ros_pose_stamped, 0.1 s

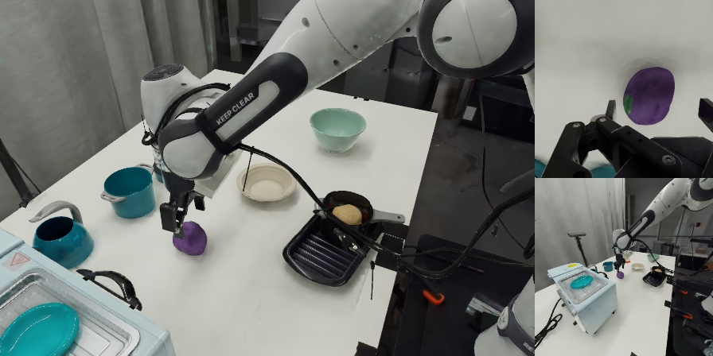R 656 9 81, -2 0 -100, -9 100 0, 87. Camera 257 481 682, 33 -71 -62, -91 -42 0
pose: {position: {x: 0.6559, y: 0.0095, z: 0.0811}, orientation: {x: 0.044, y: -0.999, z: -0.001, w: 0.008}}
gripper: {position: 0.0873}

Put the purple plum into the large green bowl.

pose: {position: {x: 0.6625, y: 0.0093, z: 0.0538}, orientation: {x: 0.041, y: -0.999, z: -0.001, w: 0.000}}
